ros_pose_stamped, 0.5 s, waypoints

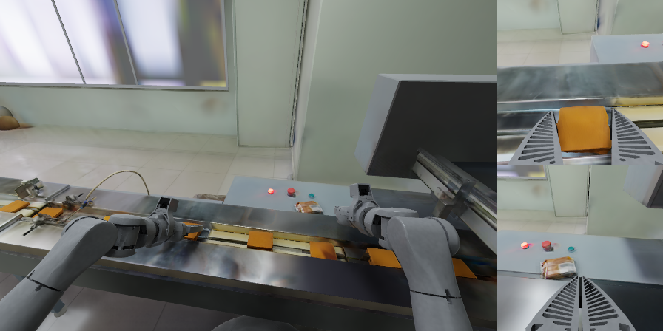R 452 -307 117, 81 -6 -59, -7 -100 0, 0. L 425 262 54, 71 -13 -69, -18 -98 0, 97. Base. Camera -120 25 640, 86 1 -50, 0 -100 0
right_pose: {position: {x: 0.4516, y: -0.3066, z: 0.1167}, orientation: {x: 0.890, y: -0.029, z: 0.454, w: 0.017}}
right_gripper: {position: 0.0002}
left_pose: {position: {x: 0.4249, y: 0.2618, z: 0.0542}, orientation: {x: 0.917, y: -0.081, z: 0.390, w: 0.036}}
left_gripper: {position: 0.0966}
base: {forward: 0.0000, left: 0.0000, turn_left: 0.000}

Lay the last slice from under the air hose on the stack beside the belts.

right_pose: {position: {x: 0.4515, y: -0.3066, z: 0.1161}, orientation: {x: 0.890, y: -0.029, z: 0.454, w: 0.017}}
right_gripper: {position: 0.0000}
left_pose: {position: {x: 0.4262, y: 0.2806, z: 0.0829}, orientation: {x: 0.915, y: -0.080, z: 0.395, w: 0.035}}
left_gripper: {position: 0.1027}
